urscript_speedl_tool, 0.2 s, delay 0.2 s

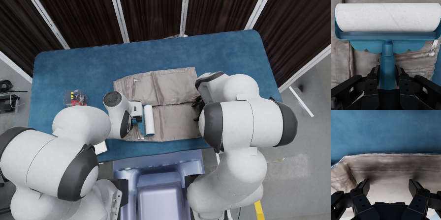R 165 1099 359, -48 88 -3, 8 1 -100, 70. L -172 1071 302, 6 100 1, 11 1 -99, 27. Camera 1116, 1 95 32, 100 -1 0

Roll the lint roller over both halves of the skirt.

speedl(in_tool([0.000, 0.000, 0.000, 0.00, 0.00, 0.00]), a=5) # right
rq_move(44) # right
speedl(in_tool([0.026, -0.030, -0.086, 0.01, -0.01, -0.01]), a=5) # left
rq_move(255) # left
